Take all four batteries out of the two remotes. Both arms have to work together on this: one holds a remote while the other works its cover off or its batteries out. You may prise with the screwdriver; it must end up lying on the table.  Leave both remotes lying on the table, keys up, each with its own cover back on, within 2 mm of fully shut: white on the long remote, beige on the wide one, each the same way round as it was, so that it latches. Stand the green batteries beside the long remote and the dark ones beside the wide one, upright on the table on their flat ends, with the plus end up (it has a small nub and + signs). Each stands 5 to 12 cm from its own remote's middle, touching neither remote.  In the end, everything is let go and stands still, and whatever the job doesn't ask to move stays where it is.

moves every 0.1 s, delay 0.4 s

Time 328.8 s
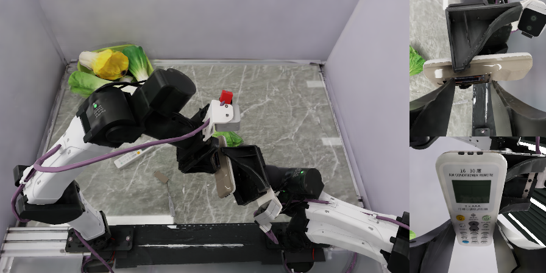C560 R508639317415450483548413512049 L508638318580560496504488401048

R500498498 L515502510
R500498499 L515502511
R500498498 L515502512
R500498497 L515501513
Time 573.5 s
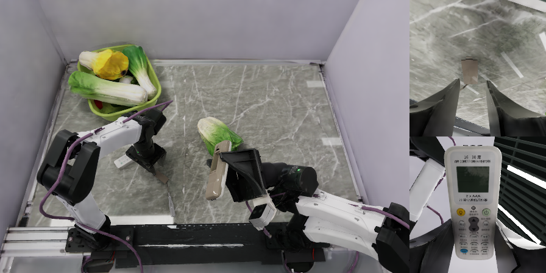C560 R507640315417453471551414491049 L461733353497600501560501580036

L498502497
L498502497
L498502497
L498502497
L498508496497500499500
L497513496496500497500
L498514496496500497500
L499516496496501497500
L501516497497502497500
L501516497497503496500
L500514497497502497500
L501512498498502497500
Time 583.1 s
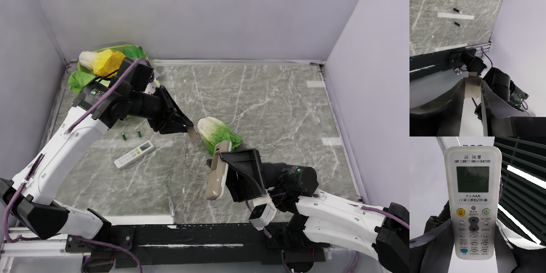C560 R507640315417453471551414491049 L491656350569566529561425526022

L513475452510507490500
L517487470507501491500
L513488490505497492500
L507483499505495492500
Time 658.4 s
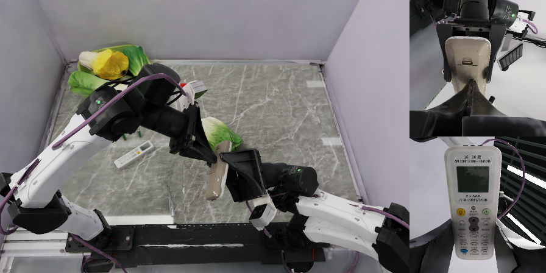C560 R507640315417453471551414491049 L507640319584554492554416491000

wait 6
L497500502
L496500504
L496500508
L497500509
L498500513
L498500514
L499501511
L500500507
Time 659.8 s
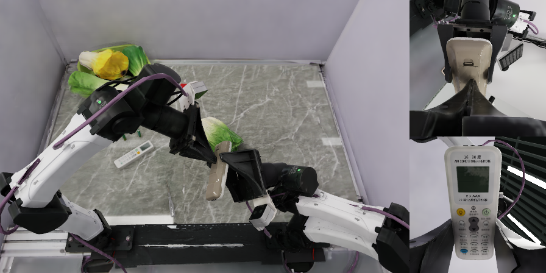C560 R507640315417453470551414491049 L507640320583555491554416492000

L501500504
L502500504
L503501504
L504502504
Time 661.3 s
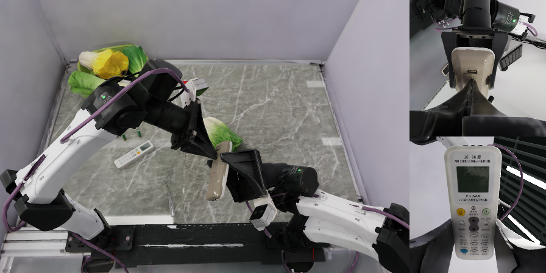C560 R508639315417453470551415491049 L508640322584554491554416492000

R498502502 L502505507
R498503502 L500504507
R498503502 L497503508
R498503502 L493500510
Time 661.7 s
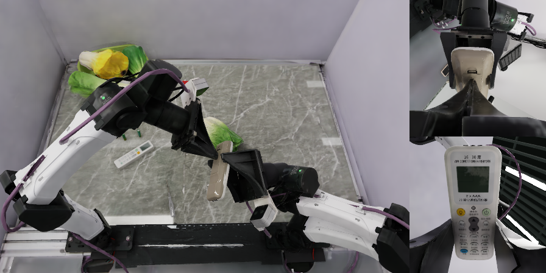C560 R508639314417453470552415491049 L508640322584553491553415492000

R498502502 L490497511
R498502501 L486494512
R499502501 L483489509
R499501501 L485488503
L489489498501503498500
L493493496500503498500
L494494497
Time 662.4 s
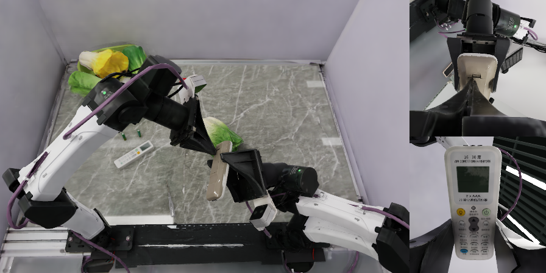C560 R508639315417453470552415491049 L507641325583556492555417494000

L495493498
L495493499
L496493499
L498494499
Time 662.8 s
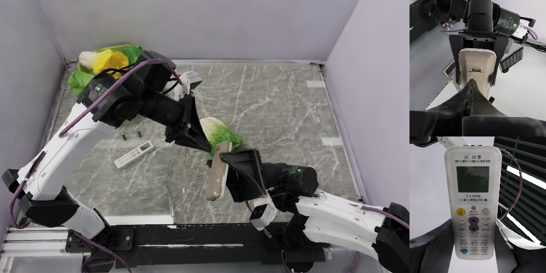C560 R507640315417453470551414491049 L505640326582556492556417493000

L499497499
hold
hold
hold
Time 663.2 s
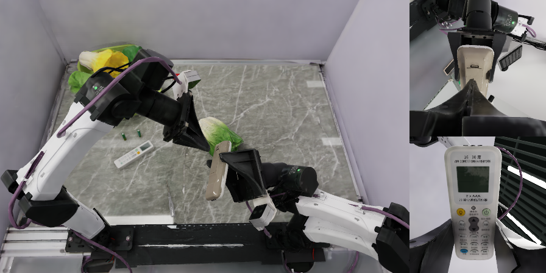C560 R507640315417454470551414492049 L504638326583555491554416493000

hold
R509505503 L488492503501499500540
R517510507499501500490 L475485506502498501540
R514515523489503496490 L463477510508489500536
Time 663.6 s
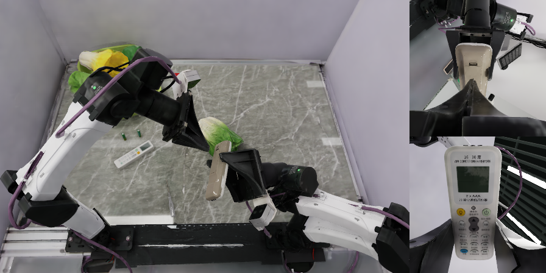C560 R507640315417453470551414491049 L503638325583554491554416492000

R505523533480503490490 L458477509512482500506
R495527542470503487490 L460482504513478500500
R489530550464504485490 L460481503515475500500
R488532556460506486490 L466484504513477499500
R490531561457510487490 L473489510509478499500
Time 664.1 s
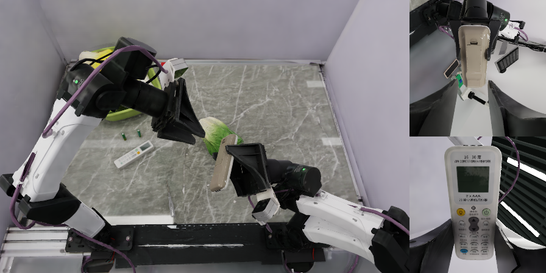C560 R511640321415452477551414493049 L497632329585553499553416491041

R495536562456512488490 L486499515504483500500
R499540561455513489490 L496503517501488501500
R504543558456515490490 L501505515500492501500
R507545555456516491490 L502503513500494500500
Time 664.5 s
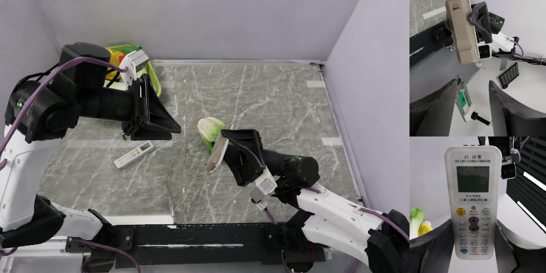C560 R509646335409459495540410517049 L485624327584549522552416487043

R513546549457516493490 L503502511500495500500
R517546546458517494490 L503502511500496500500
R521547541458518495490 L503501509500496500500
R523547536459519496490 L503501506
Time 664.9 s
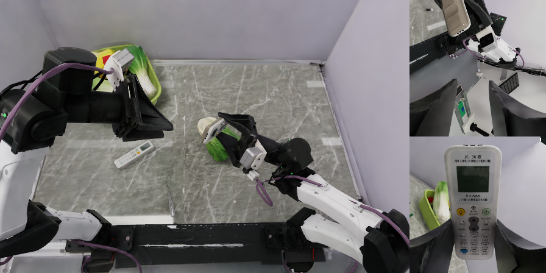C560 R508654352407472522536419547049 L482624328582549531554416490043

R526545530460520497490 L502501504
R529545526461521497490
R533545520462522498490
R535544516462522499490 L501499498
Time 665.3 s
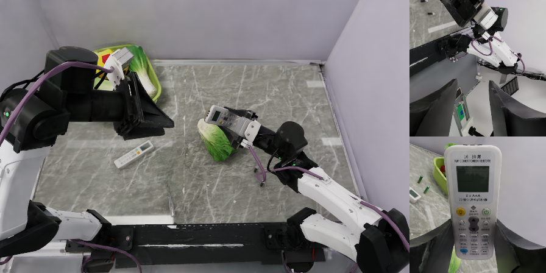C560 R513666367412492547542441569049 L482625330580549533554416492043

R537543510463523499490 L500500498
R538541506464524499490
R539538500466525500490 L499499498
R540537495466526500490 L499499497
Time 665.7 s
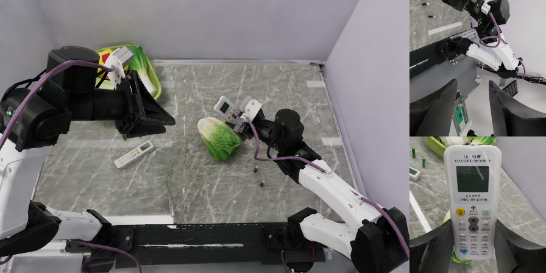C560 R524680377428520566559469574049 L482625331580549535554416493043

R542535490467527500490 L500499497
R542532486468527500490 L499499498
R542529481469528499490 L499499498
R542527477469529499490 L499499498
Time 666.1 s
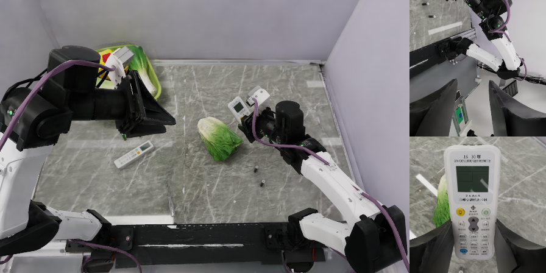C560 R535690379445542572575489565049 L482625332580549535555417493043

R542524472469530498490 L499499498
R542522467470531498490 L499499498
R542518462470531497490 L499499498
R541516457471531496490 L499499498
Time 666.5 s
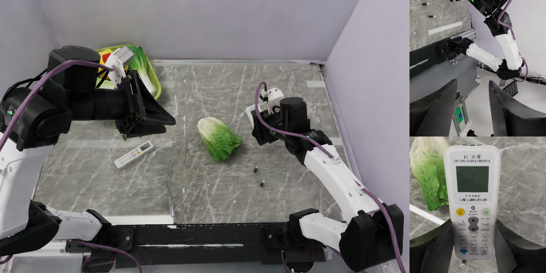C560 R549699376467565568591503541049 L482625332580549535555417493043

R537522458473529495490 L499499498
R533531459474527495490
R521544470481518497490
R512553479488511498490
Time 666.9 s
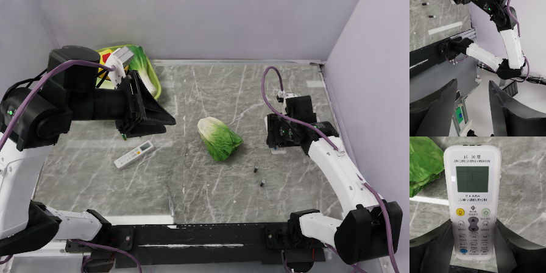C560 R563703369490583555599507509049 L482625332580549535555417493043

R504554485493505500490
R500547492497502501490
R498528501
R498516504
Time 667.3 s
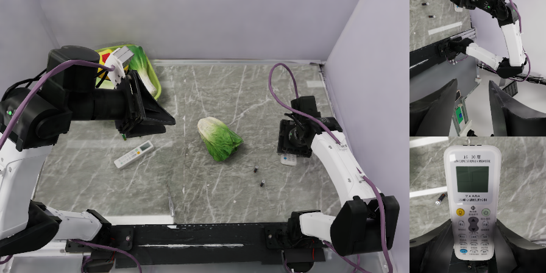C560 R572710360506593537599500483049 L482625331580549535555416493043

R498509503
R498509501
R498509498
R499509496
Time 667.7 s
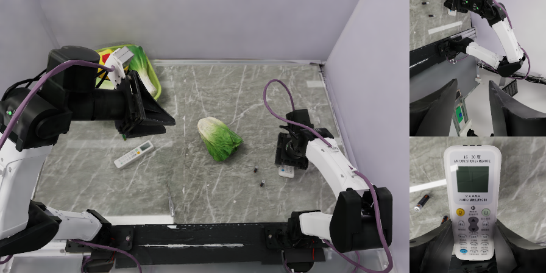C560 R573722356508594532598498479049 L482625331580549534555417493043

R499509495
R499506497
R498503499
hold
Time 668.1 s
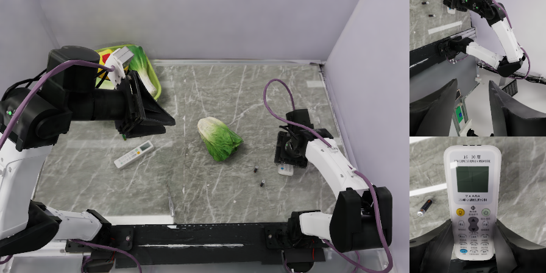C560 R573723357508594534598499479049 L482625331580549534555416493043

hold
hold
hold
hold
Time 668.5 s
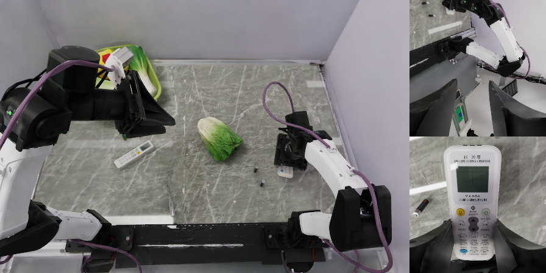C560 R573724356508594532598499479049 L482625331580549534555416493043

hold
hold
hold
hold
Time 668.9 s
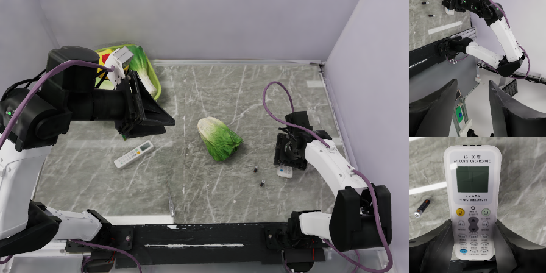C560 R573724357507594533598499480049 L482625331580549534554416493043

R501503499497500500490
R500506499495500501490
R500511498490500501490
R500513499488499502490
R499512500486499503490
R499509503487498503490
R499506504488498503490
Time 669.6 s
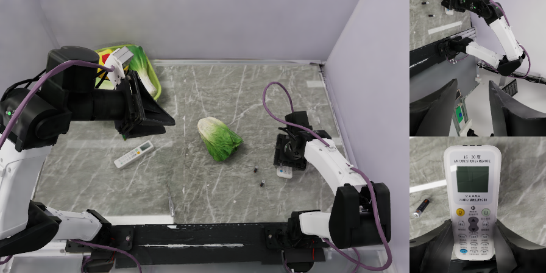C560 R573726356507595530598500479049 L482625331580549534554416493043

R499506502489498503490
R499506501490498503490
R499506500491498502490
R499506500493498502490
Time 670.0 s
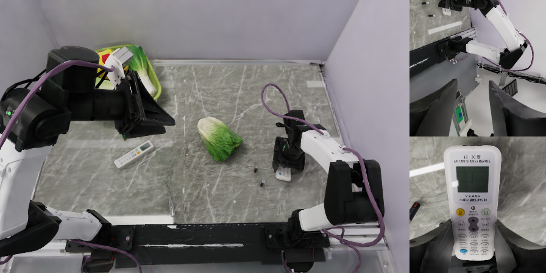C560 R573732355505599515598498479049 L482625331580549534554416493043

R499508498494498501490
R499506497495498501490
R499506498497498501490
R500506499
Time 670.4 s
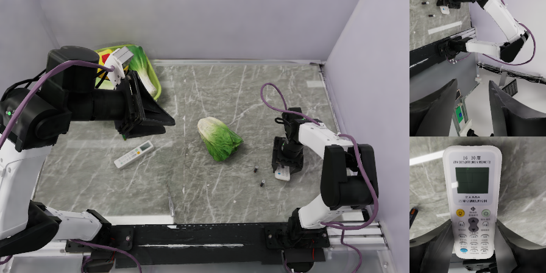C560 R573736356503600505598498479049 L482625331580549534554416493043

R500507499
R500508499
R500508498
R500508496
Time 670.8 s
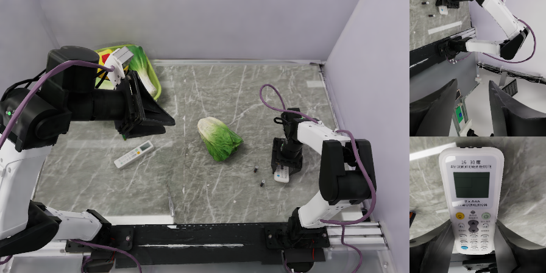C560 R573737356502600503598498479049 L482625331580549534554416493043

R500507495
R500506494497499500490
R500506494497499500490
R500505494497499500490
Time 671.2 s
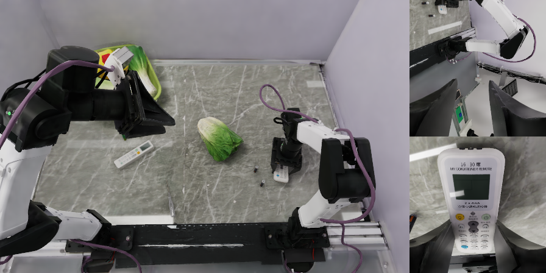C560 R573738357502600504598499480049 L482625331580549534554416493043

R500505494497499500490
R500504495497499500490
R500502495
R500501495
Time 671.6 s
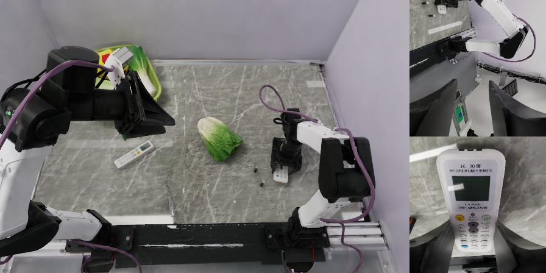C560 R573739357502600504598499480049 L482625331580549534554416493043

R500500496
R499499496
R499499496
R499499497
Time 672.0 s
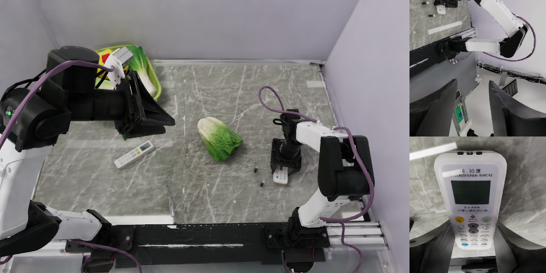C560 R573740356502600503598499481049 L482625331580549534554416493043

R499499498
R500499498
R500499498
R500499498
R500499498
R500499498
R500499498
hold
R500499502
R500499503
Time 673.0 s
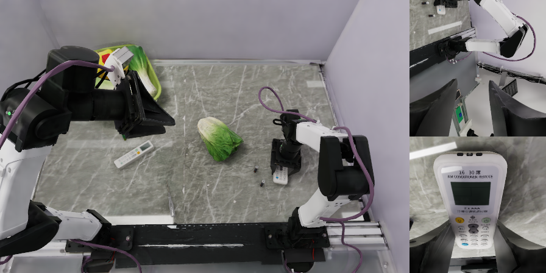C560 R573740356502600502598498481049 L482625331580549534554416493043

R500499504
R500499504
R500500504
R500501504
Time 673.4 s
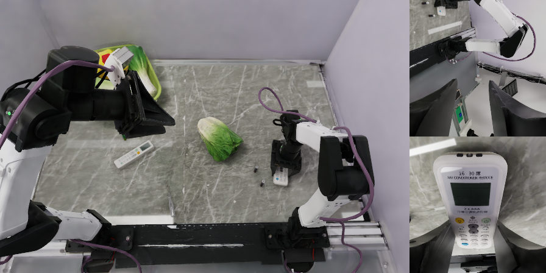C560 R573740355502600501598498481049 L482625331580549534554416493043

R500501504502500500521
R500500503501500500521
R500500502501500500520
R500500503
R500500503
R500500503
R500500503
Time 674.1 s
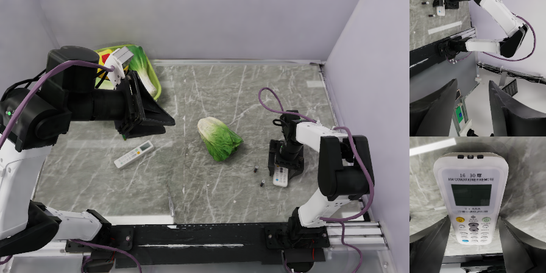C560 R573740355502600500598498481068 L482625331580549534554416493043

R500491504
R500482504
R500467504
R500453506
R499440508503500500500
R500435505
R500439499
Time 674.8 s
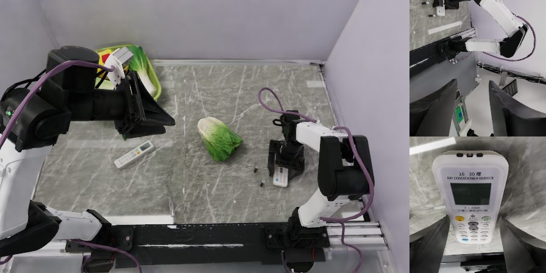C560 R573739354502600499598498481069 L482625331580549534554416493043

R501444493
R500462490
R500475491
R500486493
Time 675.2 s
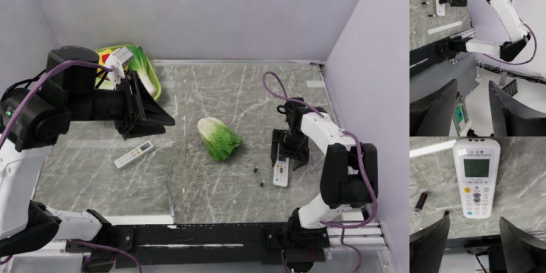C560 R573724358502600502598499481069 L482625331580549534554416493043

R501490497
R501490501
R500490503503500500500
R500491504504500500500
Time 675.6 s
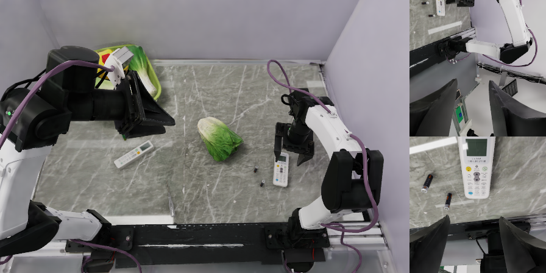C560 R573715356502600500598498481069 L482625331580549534554416493043

R500492504504500500500
R500496502
hold
hold
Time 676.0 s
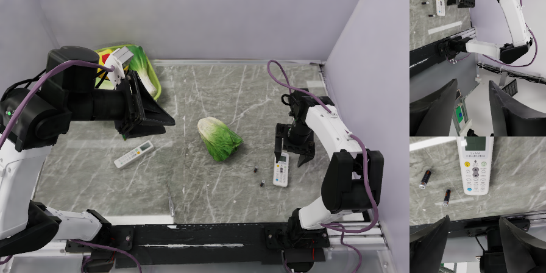C560 R573714355502600499598498481069 L482625331580549534554416493043

hold
hold
hold
hold
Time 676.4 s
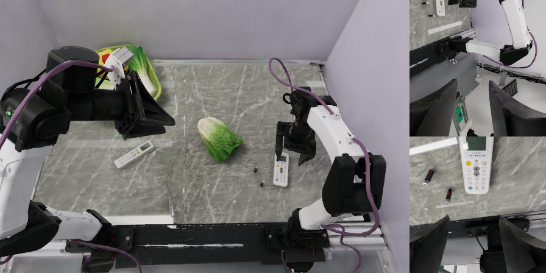C560 R573712355502600502598498481069 L482625331580549534554416493043

hold
hold
hold
hold
